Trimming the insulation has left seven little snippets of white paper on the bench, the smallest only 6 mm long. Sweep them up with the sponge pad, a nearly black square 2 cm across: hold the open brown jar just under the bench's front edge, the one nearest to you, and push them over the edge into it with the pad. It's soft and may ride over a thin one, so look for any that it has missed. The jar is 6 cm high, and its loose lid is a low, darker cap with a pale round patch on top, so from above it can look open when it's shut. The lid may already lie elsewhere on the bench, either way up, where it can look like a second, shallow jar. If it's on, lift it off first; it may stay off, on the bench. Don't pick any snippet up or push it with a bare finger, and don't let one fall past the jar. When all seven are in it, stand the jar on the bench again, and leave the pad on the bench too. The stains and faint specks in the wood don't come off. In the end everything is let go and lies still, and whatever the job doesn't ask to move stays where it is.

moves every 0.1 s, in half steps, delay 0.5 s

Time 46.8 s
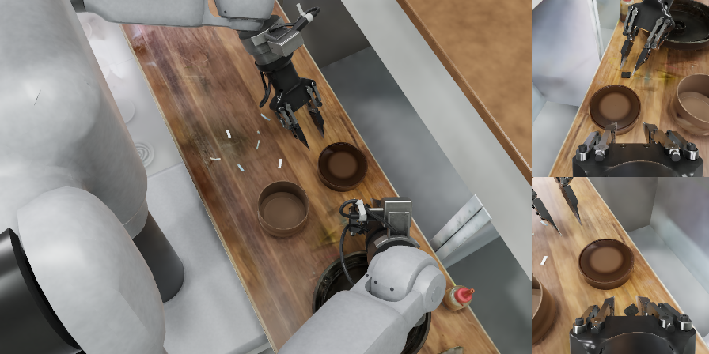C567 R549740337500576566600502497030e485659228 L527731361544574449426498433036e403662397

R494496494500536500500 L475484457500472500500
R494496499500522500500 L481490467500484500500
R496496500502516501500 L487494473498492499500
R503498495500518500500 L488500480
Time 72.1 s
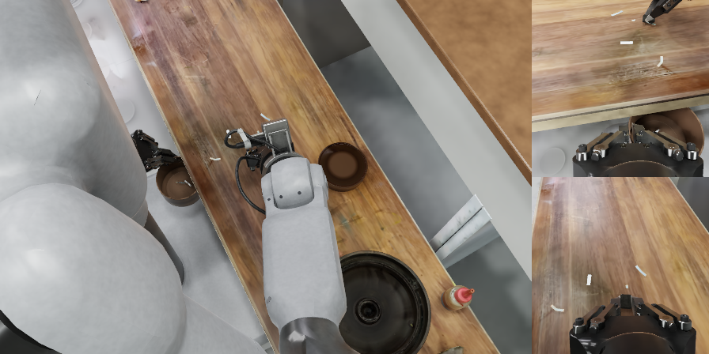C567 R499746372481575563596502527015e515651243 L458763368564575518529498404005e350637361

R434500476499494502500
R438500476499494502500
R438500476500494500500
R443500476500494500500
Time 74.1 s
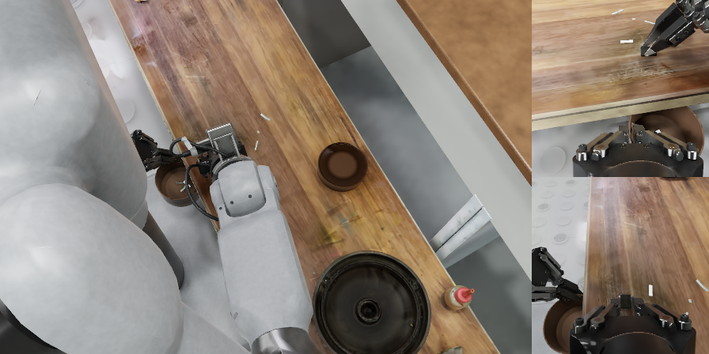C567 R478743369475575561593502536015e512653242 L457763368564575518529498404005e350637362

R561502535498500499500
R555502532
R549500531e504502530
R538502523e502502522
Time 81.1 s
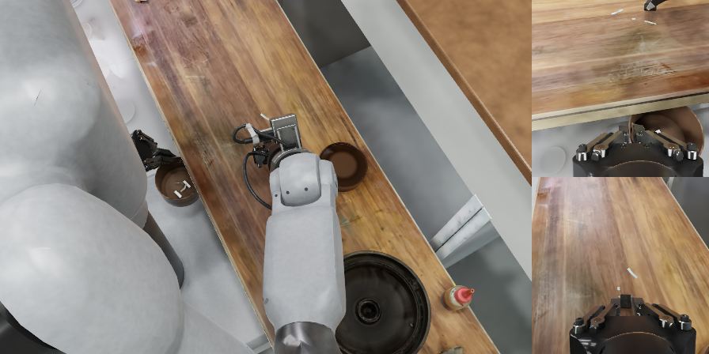C567 R504743373481575563596502526015e512653242 L457763368564575518529498404005e350637362

hold
hold
R500506500
R500512500
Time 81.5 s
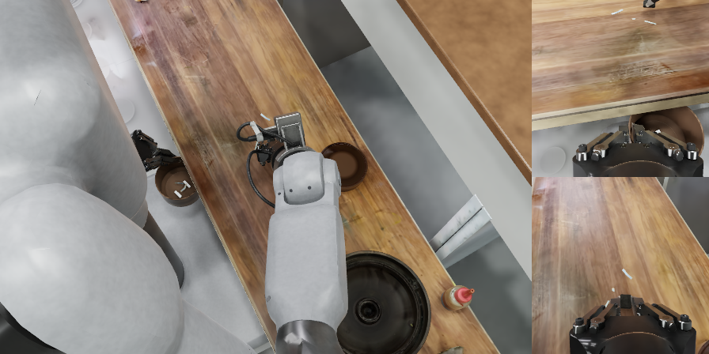C567 R505743374482575564597502525015e512653243 L457763368564575518529498404005e350637362

R499514497
R497512496
R496510498
R496510500
R496510498
R497508496
R499504497
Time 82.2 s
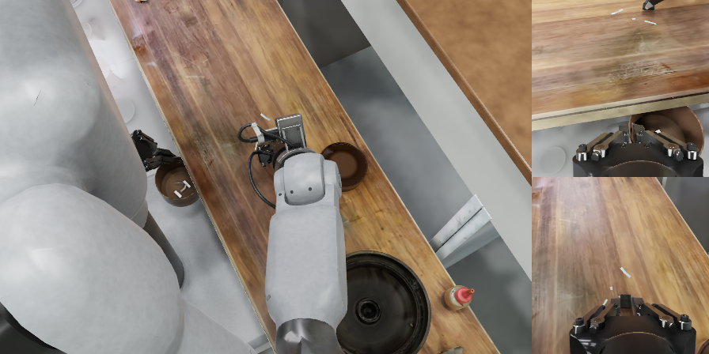C567 R506744374483575564597502524015e512653243 L457763368564575518529498404005e350637362

R496504498
R496502498
hold
hold
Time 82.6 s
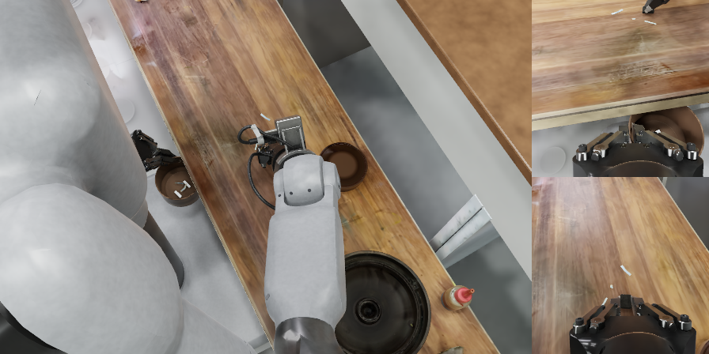C567 R506746374483575564597502524015e511654244 L457763368564575518529498404005e350637362

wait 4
R492500498 L503500495
R483500498 L505500491
R473500495 L508500486
R472500492 L510500485
R467500489500498500500 L509498487
R464500487500496500500 L509498487
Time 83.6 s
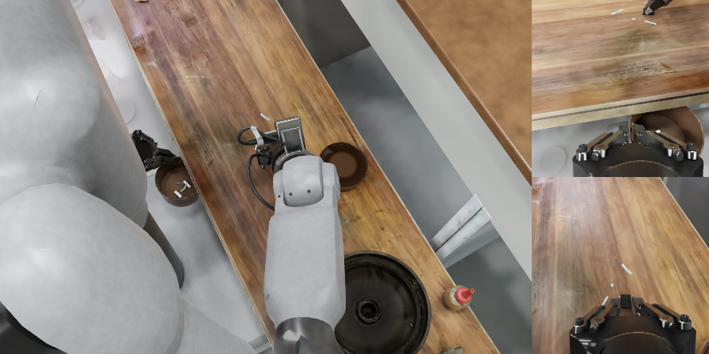C567 R506746374483575564597502524015e511654243 L457763368564575518529498404005e350637361

R457500486500492500500 L506498492
R454500484500488500500 L505498496
R449500481499484502500 L504498500
R445500480499484502500 L504498500
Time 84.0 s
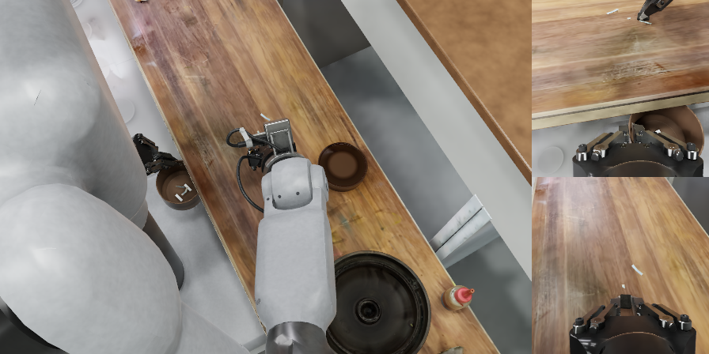C567 R501746373483575564597502525015e509654242 L458763366564575518529498404005e350638360

R449500477498484499500 L504498500
R447500476498484499500
R448500474500488500500
R449500473500490500500 Le501502512
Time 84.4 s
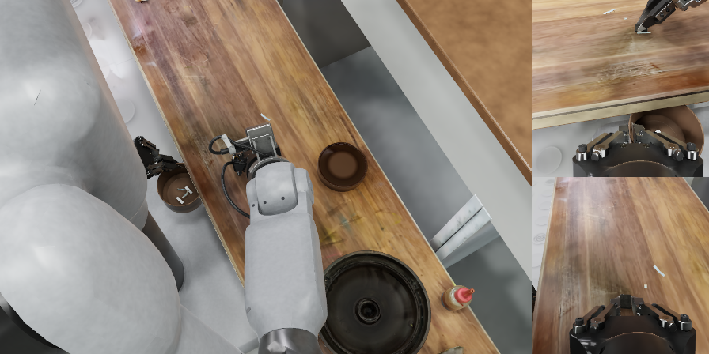C567 R492746370478575563595501531015e509654240 L458763365563575518529498404005e350638360

R447500472 Le502502513
R447500472
R452500474
R458500477
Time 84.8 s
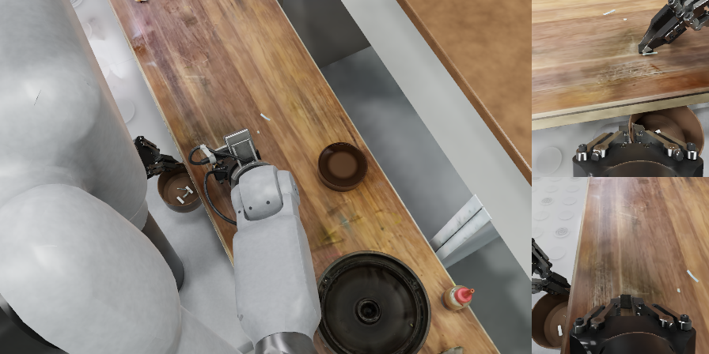C567 R481746366472575560591501541015e509653239 L459763365564575518529498404005e350638360

R467500480e478504481
R473500483e481504485
R487490491
R499480497
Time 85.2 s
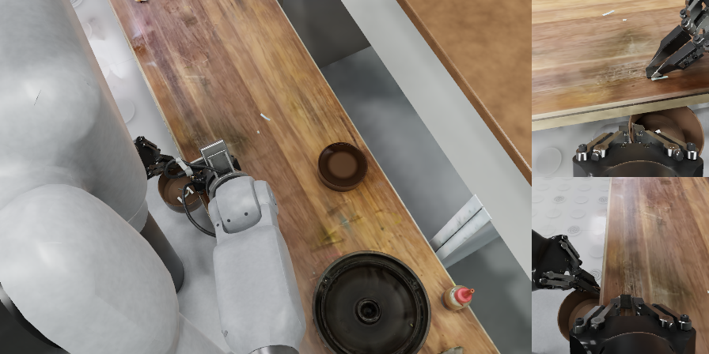C567 R471746361470575559590501544015e507653236 L459763365564575518529498404005e350638361

R525482520500494500500
R551490541500488500500
R549498535501492498500
R545502531501492498500
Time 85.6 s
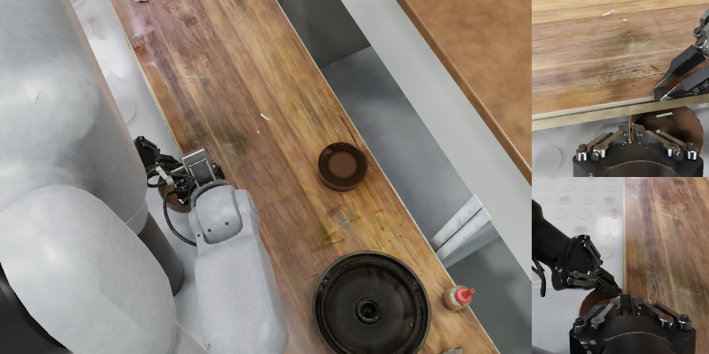C567 R465746357470575558589501545015e504654233 L459763365564575518529498404005e350638361

R546502536499486502500
R566498551501486498500
R549500531499492497500
R546502529498492499500
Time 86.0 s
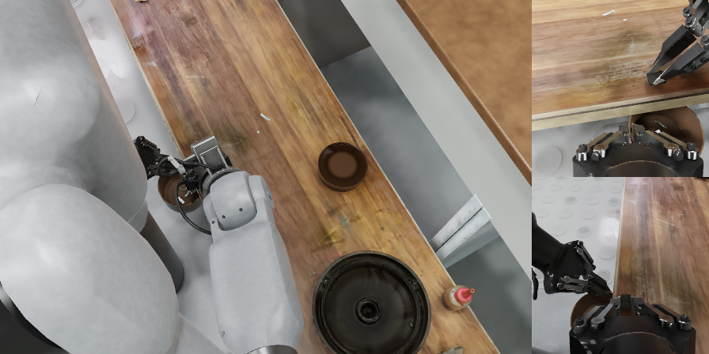C567 R469743362466575557587501549015e508653237 L459763365564575518529498404005e350638361

R549500540500486500500
R566498551501486498500
R546502529498492499500e510500540
R545504526498492499500e508500540
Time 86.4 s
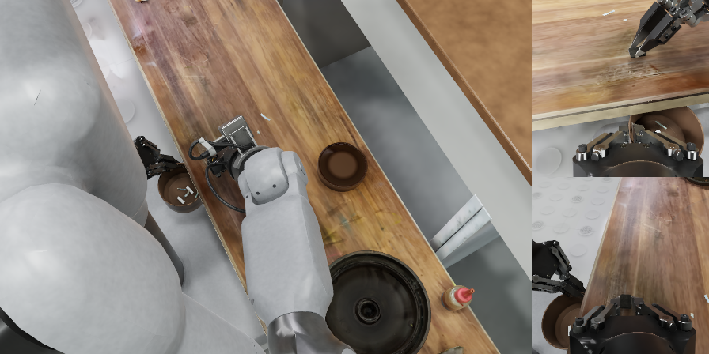C567 R478743369461575554582501557015e514652246 L459763365564575518529498404005e350638361

R550502538500488500500
R570498551499486497500
R549500531499492497500
R543502525498494499500
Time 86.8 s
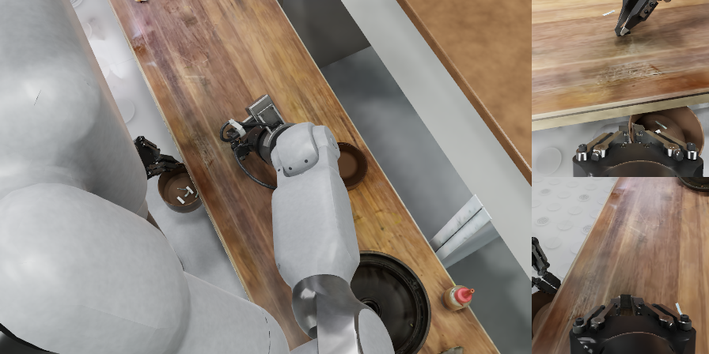C567 R487743377456575550576501565015e519651257 L459763365564575518529498404005e350638361

R537502524497492501500
R544496533501494498500
R536500522500494500500
R528502515498496499500
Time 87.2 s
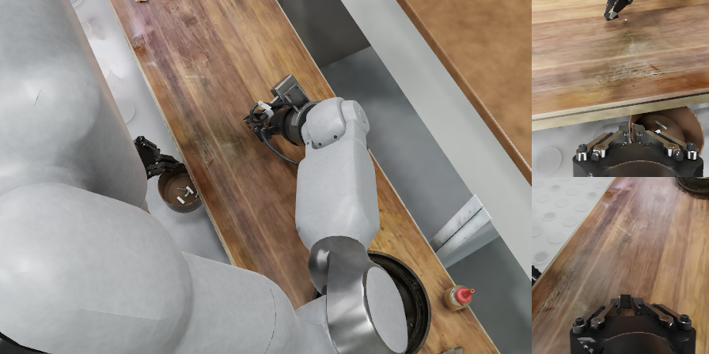C567 R496742385452575546570501572015e522650268 L459763365564575518529498404005e350638361

R522500514498498499500
R514504508
R512508507500498500500
R511510506
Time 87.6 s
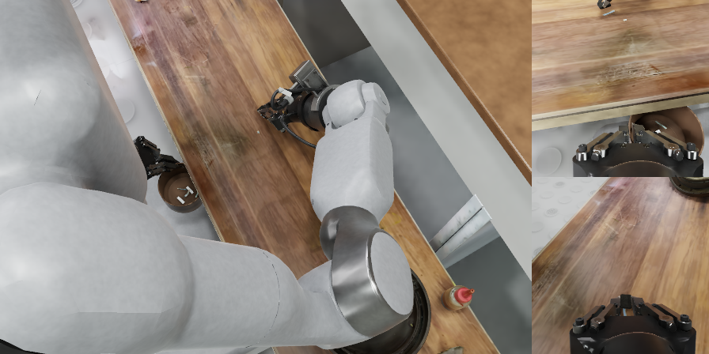C567 R502743390449575542565501576015e524648277 L459763365564575518529498404005e350638361

R509510505
R509508505500498500500
R507506504
R506506501
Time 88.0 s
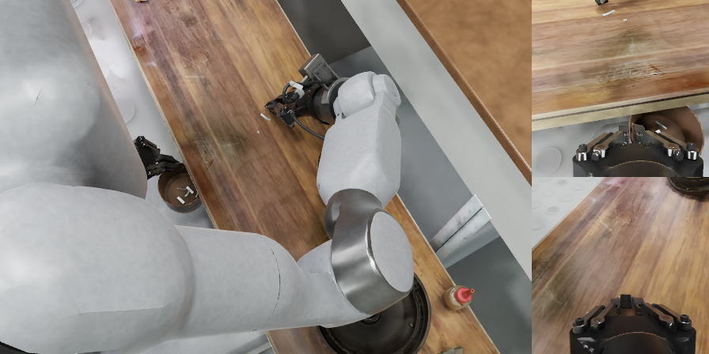C567 R505743392449575541564501577015e524647282 L459763365564575518529498404005e350638361

R503506499
hold
hold
hold
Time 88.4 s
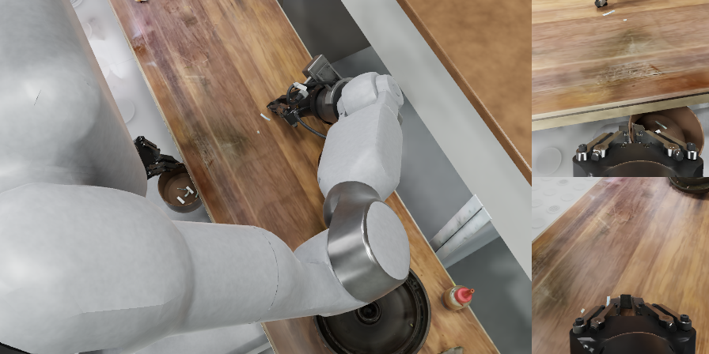C567 R507745393448575541563501578015e523647285 L459763365564575518529498404005e350638361

hold
hold
hold
R497502496
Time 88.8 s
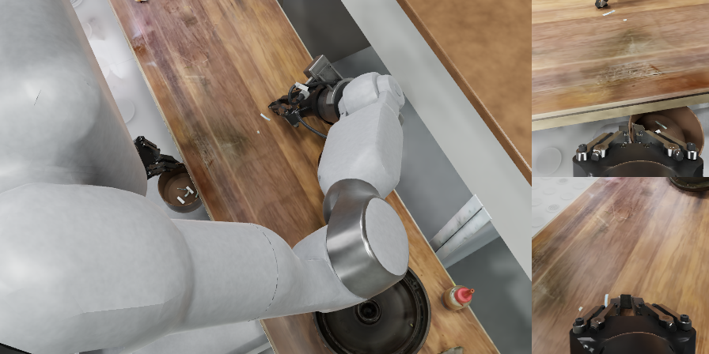C567 R507746393448575541563501578015e523647286 L459763365564575518529498404005e350638361

R497504494
R492502489500496500500
R490500485
R485500481498494499500
R483500477498490499500
R480500473500490500500
R484500471500492500500
R480500465500498500500
R473500461500502500500
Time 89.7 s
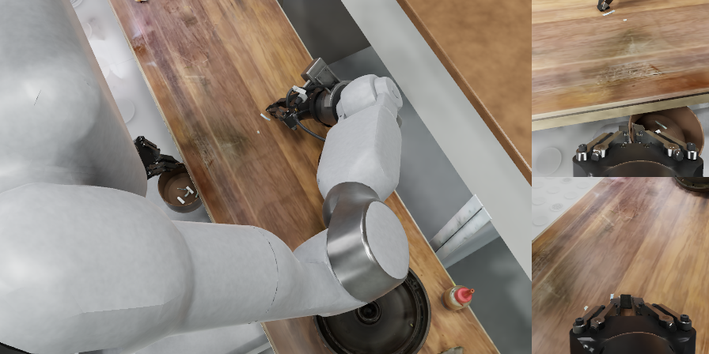C567 R505746391447575539561501579015e523647284 L459763365564575518529498404005e350638361

R470500459499514502500
R465498459501522503500
R461498454501526503500
R458498455499530502500
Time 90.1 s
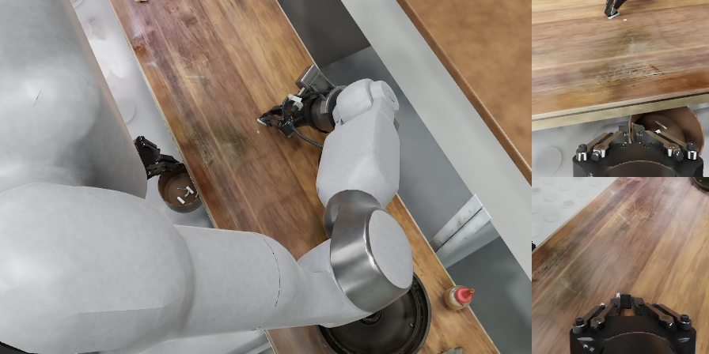C567 R502746386446576536557501582015e524647280 L459763365564575518529498404005e350638361

R454498459499534502500
R451498460501534503500
R447498463501534503500
R448498465499534502500
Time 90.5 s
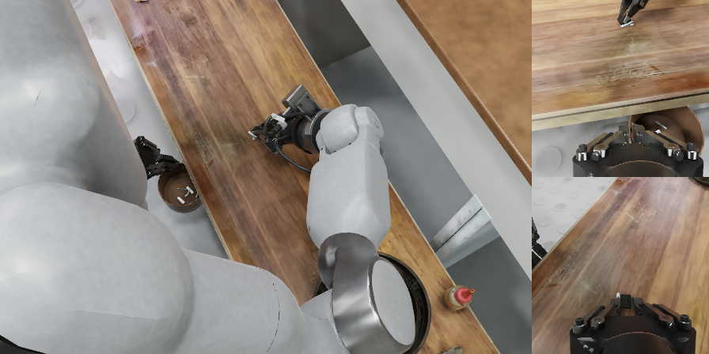C567 R498746378451576543566501575015e523649266 L459763365564575518529498404005e350638361

R443498467499524502500
R444498470501518503500
R451498473501514503500
R451500473499512502500
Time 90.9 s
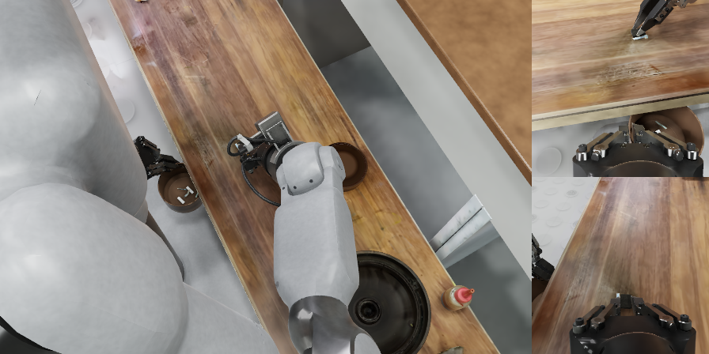C567 R491746371463575554583501555015e515652248 L459763365564575518529498404005e350638361

R451500476500506500500e461508472
R449500477
R459500480
R465500481
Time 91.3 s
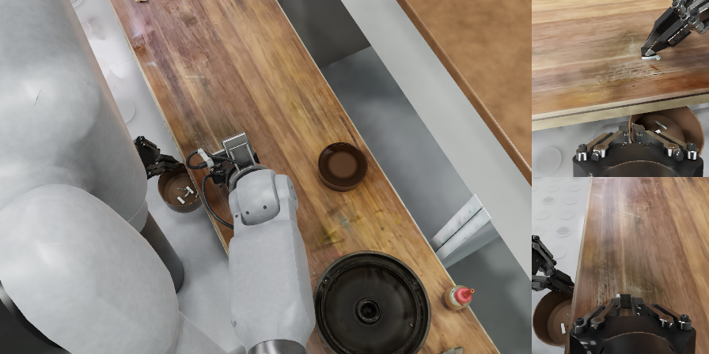C567 R480746365473575560592501540015e505655237 L459763365564575518529498404005e350638361

R468500483
R474500486
R487490491
R496480495
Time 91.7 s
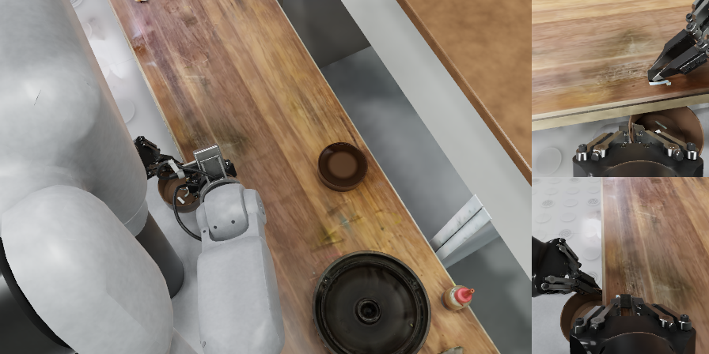C567 R471746360475575562593501537015e499656232 L459763365564575518529498404005e350638361

R529482488500498500500
R557488478500496500500
R554496484
R549496485500496500500
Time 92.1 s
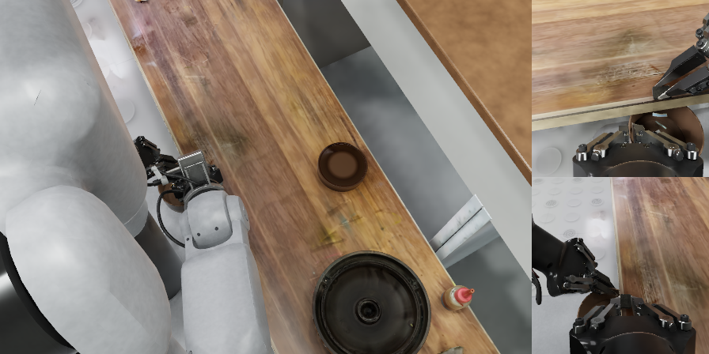C567 R465746358475575561593501537015e497655229 L459763365564575518529498404005e350638361

R550496479499494502500
R570502476497496496500
R551500482
R542500486500498500500
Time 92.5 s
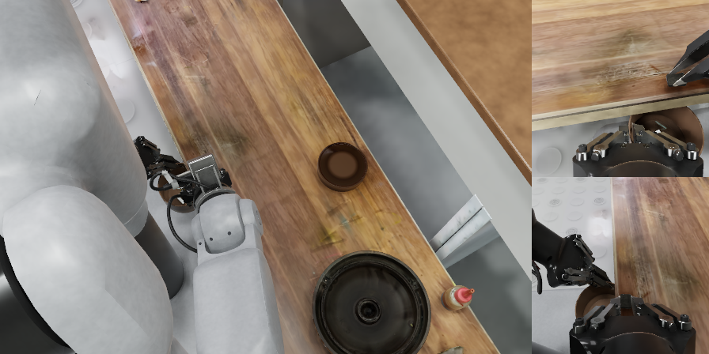C567 R470744355474575560592501538015e500652227 L459763365564575518529498404005e350638361

R534500487
R531498489
R524498490501498498500
R522500493
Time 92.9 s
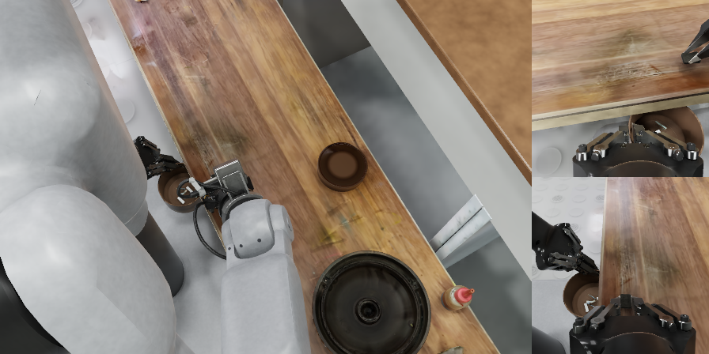C567 R479743351471575559591502542015e505649225 L459763365564575518529498404005e350638361

R523502492
R520500493
R520498493498500499500
R519498494
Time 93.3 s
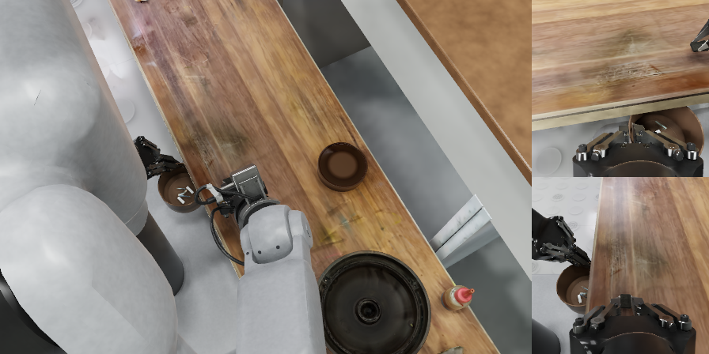C567 R485743349470575559590502543015e507646224 L459763365564575518529498404005e350638361

R514500496
R508500498
R505500498
R505500498
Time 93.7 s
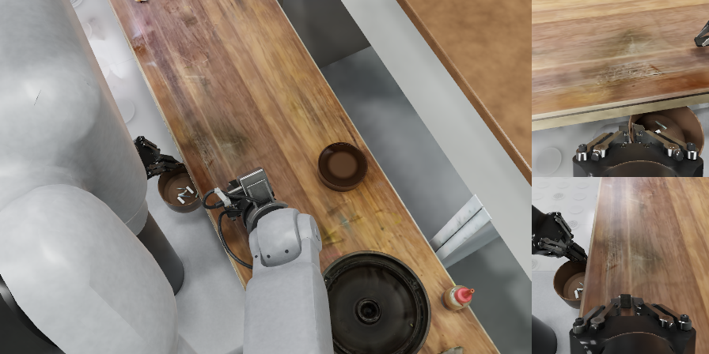C567 R488743348470575559590501544015e508645223 L459763365564575518529498404005e350638361

R505500498
R505498498
R504498500
hold
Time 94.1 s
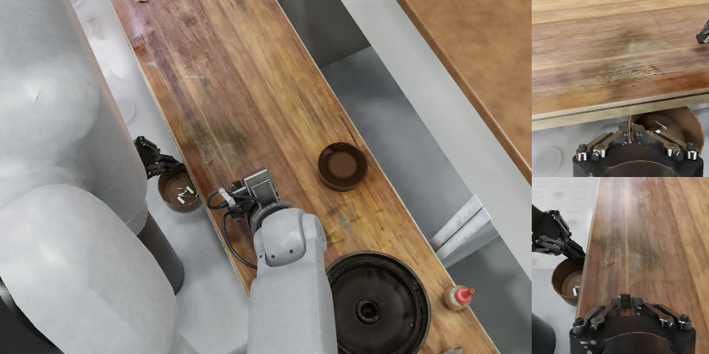C567 R489743347470575558590501545015e509645223 L459763365564575518529498404005e350638361

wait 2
R500504500 L486500492
R500510500 L472500485
R500514500 L459504480
R497514501 L455504478
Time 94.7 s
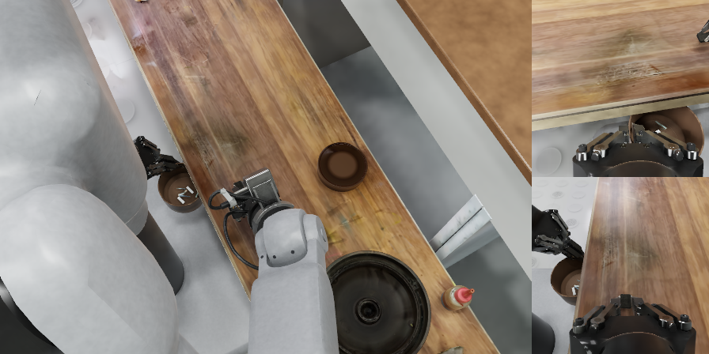C567 R490743347470575558590501544015e509645223 L459763365564575518529498404005e350638361

R496514498 L462492482
R496516498 L467480482
R496510500 L482456491
R496506500 L490440493
R496502500 L497428496
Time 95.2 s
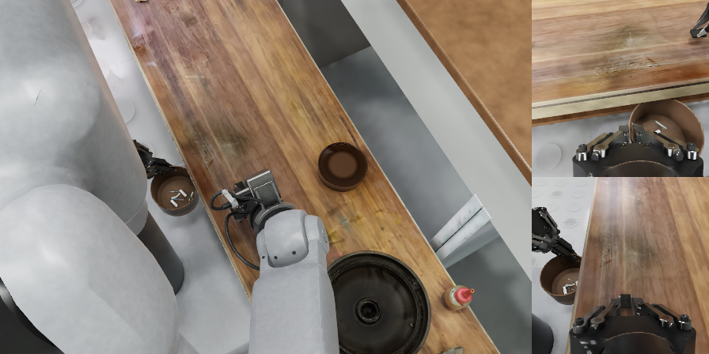C567 R490744347470575559590501544015e509645224 L454763362564574518529498404005e348635361

R496502500 L498426499
R496502500 L500424500
R496502500 L500450500e483464493
R496502500 L506452506e486468492
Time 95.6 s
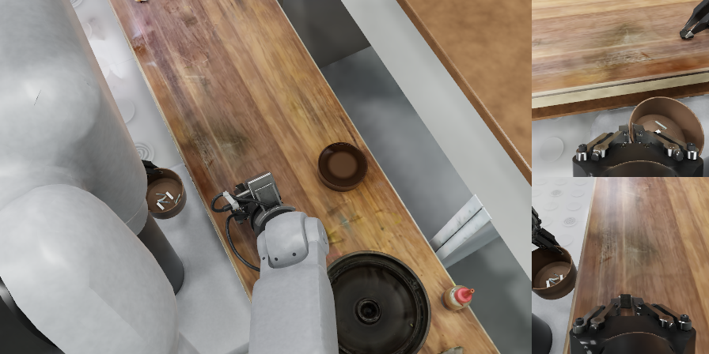C567 R491746347470575559590501544015e508646224 L449757360564575518529498404005e345629361

L509442512
L517428514
L535456528
L552486539
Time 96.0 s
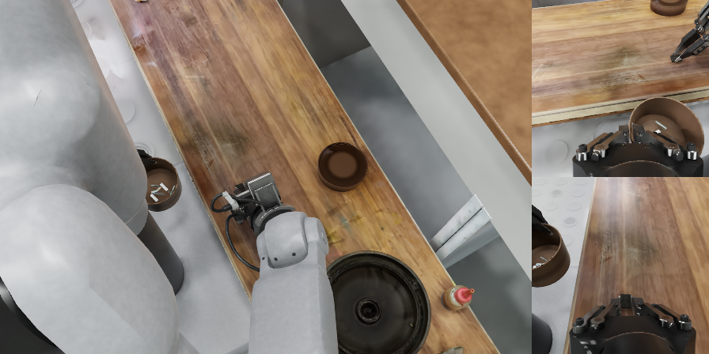C567 R490746347470575559590501544015e508646224 L449743359564575518529498404005e340620363

L564496550
L544494533
L544496533e512530495
L548504537e519540494
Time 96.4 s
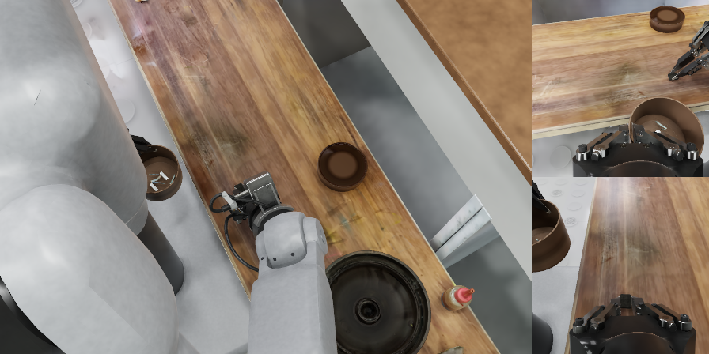C567 R490746347470575558590501544015e508646224 L451732361563575518529498404005e338615364

L563500552
L543500534
L538502530
L537508529
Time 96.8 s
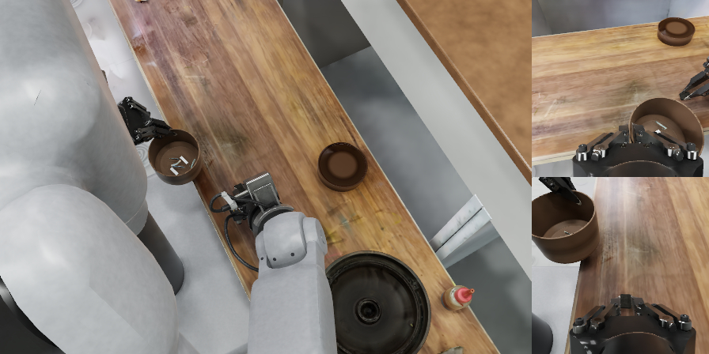C567 R490746347470575558590501544015e508646224 L461731368563575518529498404005e340621365

L541504533
L531504526
L524506519
L516504513
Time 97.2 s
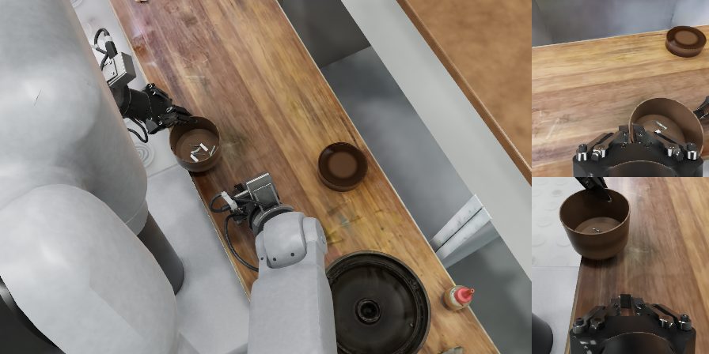C567 R490746347470575558590501544015e508646224 L470732376564575518529498404005e344629366

L510508507
L504514505
L503516504
L504514502
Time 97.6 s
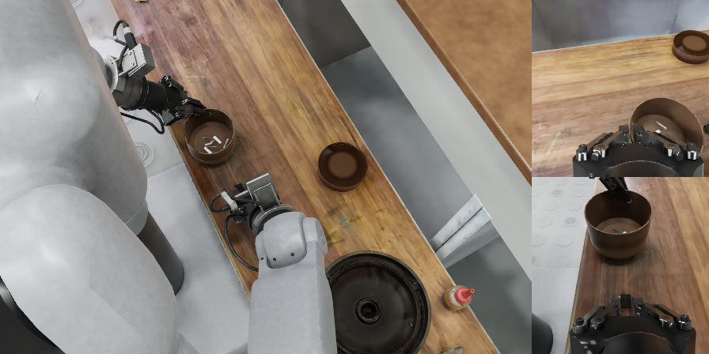C567 R490746347470575558590501544015e508646224 L477733381564575518529498404005e348634367

L504512500
L503512499
L503512499e505506512
L503508499e504504514
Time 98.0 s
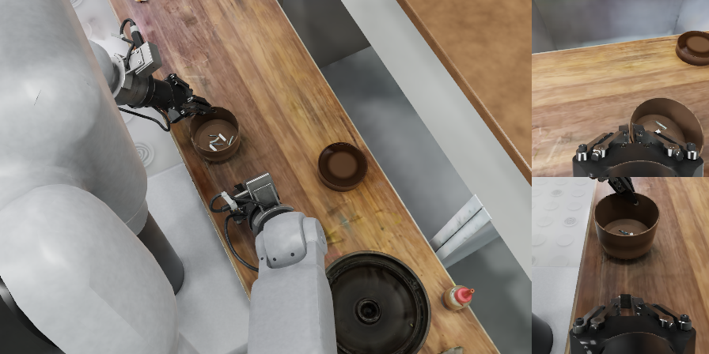C567 R490746347470575558590501544015e508646224 L478735383564575518529499404005e350637367

L502504501
hold
hold
hold
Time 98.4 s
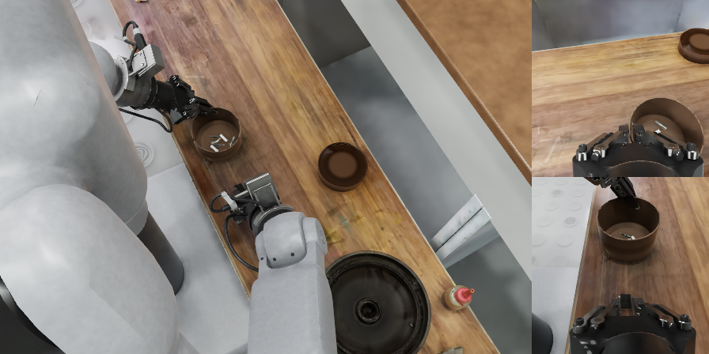C567 R490746347470575558590501544015e508646224 L479737383564575518529498404005e351638368

R500500500500498500515 L498502499500500500525
R500500500500498500515 L498502499500500500525
R502500501500500500511 L498502499500500500519
L500500500500500500505
hold
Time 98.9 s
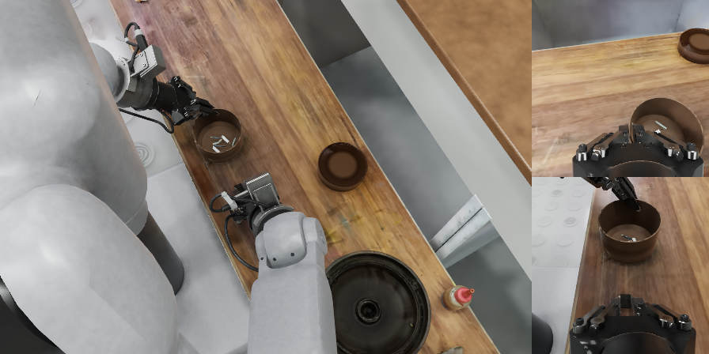C567 R490746347470575558590501544015e508646224 L479737383564575518529498404005e351638369

hold
hold
R501480498 L498480499
R501460498 L498460499
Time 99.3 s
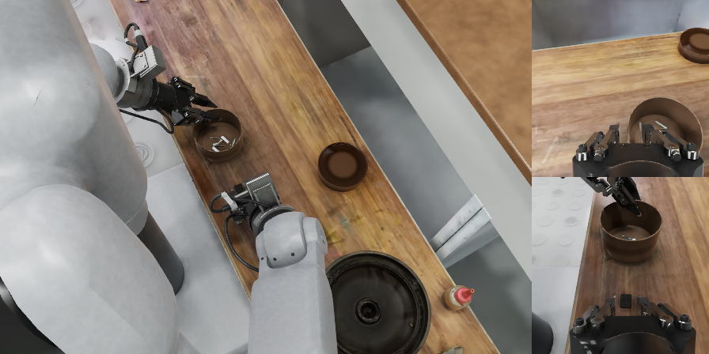C567 R490747347470575558589501545028e508646224 L479738383564575518529498404027e351638369

R509434487 L486436497
R515420476 L472424494
R519422469 L463426489
R516428470 L463432489
R509458482 L478460495
R502484496 L494486499
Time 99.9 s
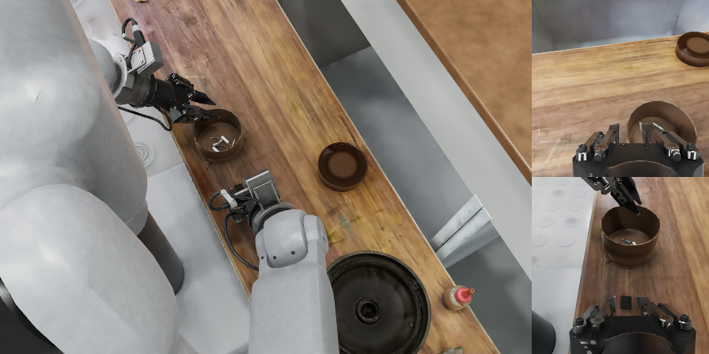C567 R490742346470576558590502544028e509643222 L479732382564575518529498404028e349635369

R497496501
hold
hold
hold
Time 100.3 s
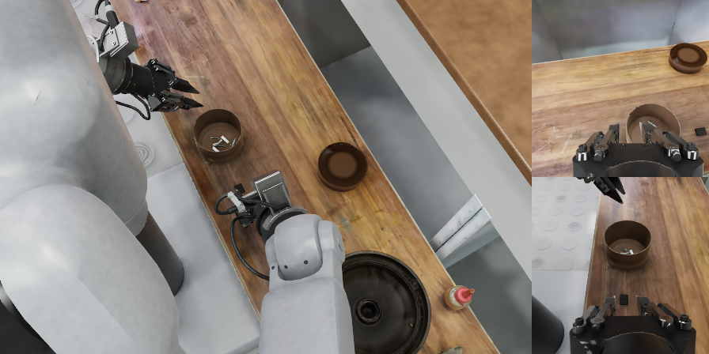C567 R494728340470576558590501544028e511635214 L472719380564575518529498404028e342625370

hold
hold
hold
hold
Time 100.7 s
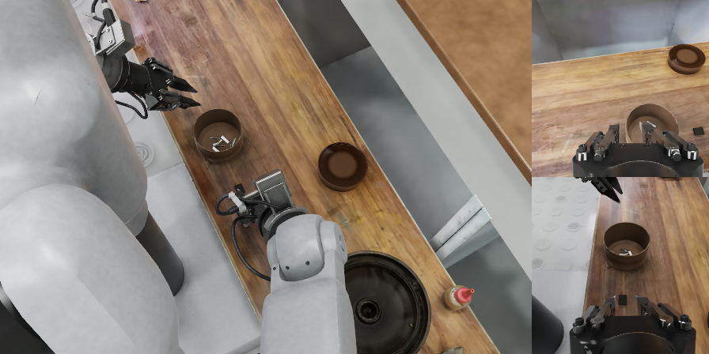C567 R494727340470576558590501545028e511634214 L472718380564575518529498404028e342623370

hold
hold
hold
hold
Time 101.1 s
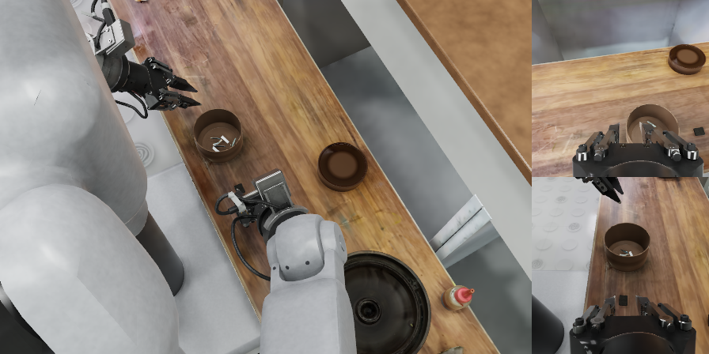C567 R494727340470575558589501545028e511634214 L472718380564575518529498404028e342623370

hold
hold
hold
hold
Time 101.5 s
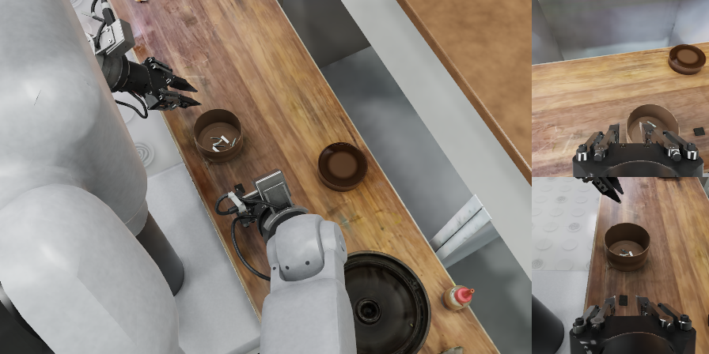C567 R494727340470575558589501545028e511634214 L472718380564575518529498404028e342623370

hold
hold
hold
hold
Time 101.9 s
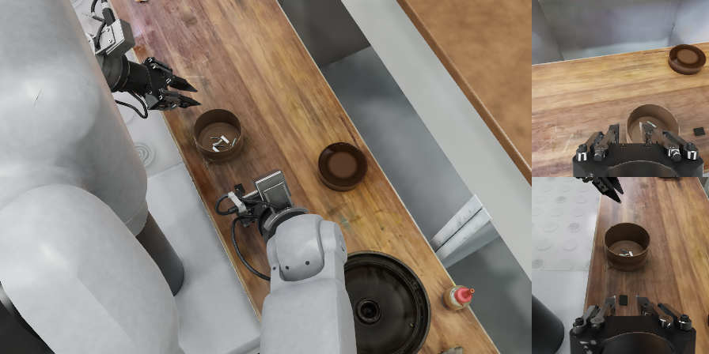C567 R494727340470575558589501545028e511634214 L472718380564575518529498404028e342623370

done
